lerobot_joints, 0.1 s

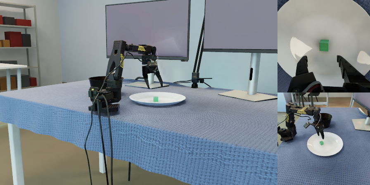R joints 14 17 -10 81 -38, 227 -60 72, 5 -3 -100, -58 81 -6, 47. Camera -716 -596 240, 83 53 -18, 54 -84 0
{"j1.pos": 13.7, "j2.pos": 16.8, "j3.pos": -10.2, "j4.pos": 81.3, "j5.pos": -38.3, "grip.pos": 41}

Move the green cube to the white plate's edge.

{"j1.pos": 14.4, "j2.pos": 24.3, "j3.pos": -18.0, "j4.pos": 84.1, "j5.pos": -40.1, "grip.pos": 40}
